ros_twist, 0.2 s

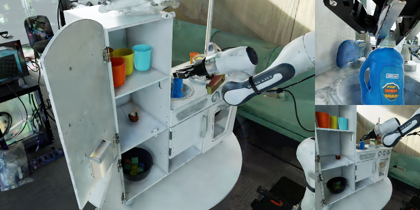R 674 14 82, 87 24 -43, 27 -96 1, 26. Camera -59 755 589, 64 -54 -54, -65 -76 0

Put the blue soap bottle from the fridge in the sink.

twist: {linear: {x: -0.002, y: -0.001, z: -0.038}, angular: {x: -0.02, y: -0.01, z: -0.01}}
gripper: {position: 0.000}
